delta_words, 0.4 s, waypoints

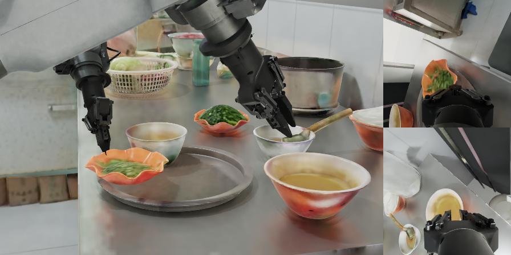R 153 220 701, 56 79 26, -37 51 -77, 23. L -178 355 939, 27 70 -66, -49 69 53, 3. Camera 413, 0 30 95, 100 -1 0

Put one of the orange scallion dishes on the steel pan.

R open 1 L right 9 down 15 away 9 tipaway 0 close 3
